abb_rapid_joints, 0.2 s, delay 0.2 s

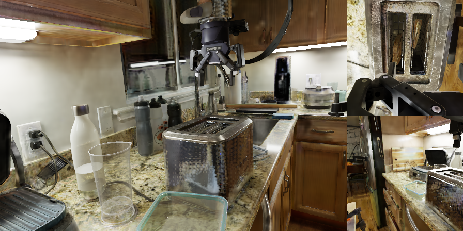R joints -3 0 -18 -105 0 107 -107, 536 -198 303, 1 0 -100, -100 7 -1, 88. Camera 315 389 348, 52 -83 -19, -85 -52 -7
MoveAbsJ [-2.7,0.3,-17.8,-104.8,0.5,106.6,-106.9], vmax, fine, tool0;
g_MoveTo 87.9;

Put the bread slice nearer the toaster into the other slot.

MoveAbsJ [-2.6,0.6,-18.0,-104.6,0.1,106.3,-106.4], vmax, fine, tool0;
g_MoveTo 88.2;
